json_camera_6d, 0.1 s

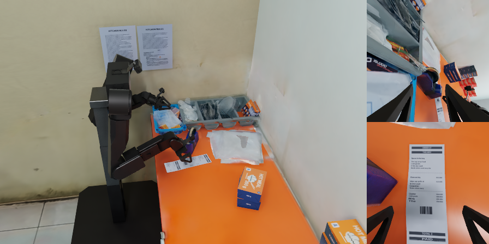R 21 191 1846, 51 60 62, 33 53 -78, 99. L -92 -101 2086, 93 35 -12, 3 -41 -91, 44. Camera 1262, 0 -83 -56
{"right": {"position": [0.021, 0.191, 1.846], "rotation": [0.796, -0.601, -0.071, 0.332, 0.532, -0.779], "gripper": 0.099}, "left": {"position": [-0.092, -0.101, 2.086], "rotation": [0.369, -0.844, 0.391, 0.035, -0.407, -0.913], "gripper": 0.044}}

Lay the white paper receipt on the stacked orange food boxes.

{"right": {"position": [0.021, 0.191, 1.846], "rotation": [0.797, -0.600, -0.071, 0.333, 0.533, -0.778], "gripper": 0.100}, "left": {"position": [-0.151, -0.098, 2.098], "rotation": [0.457, -0.856, 0.241, 0.079, -0.231, -0.970], "gripper": 0.046}}
